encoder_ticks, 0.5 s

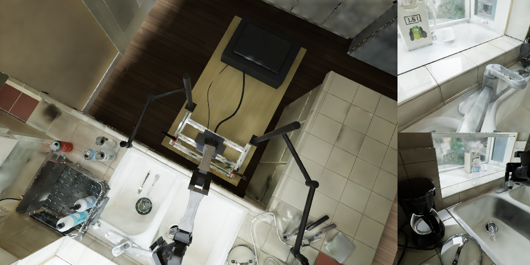R joints 10 135 123 -13 41 19, 640 5 173, 78 -54 -32, -58 -82 -2, 74. Camera 136 -12 1233, -13 -7 -99, -46 89 0
2157,3585,3448,1898,2520,2259,74

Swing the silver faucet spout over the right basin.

2154,3600,3454,1891,2511,2261,74
